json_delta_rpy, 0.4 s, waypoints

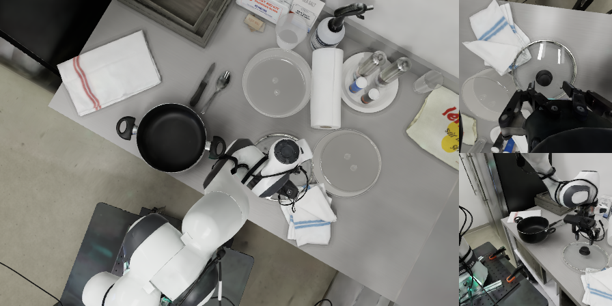R 514 -282 117, -6 -9 -99, 2 100 -9, 68. Camera 394 -134 1544, 7 2 -100, 33 -94 1

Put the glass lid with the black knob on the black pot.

{"arm": {"position": {"x": 3.4, "y": -9.1, "z": -57.6}, "rotation": {"roll": 0.6, "pitch": -0.2, "yaw": 0.5}, "grip": 0.91}}
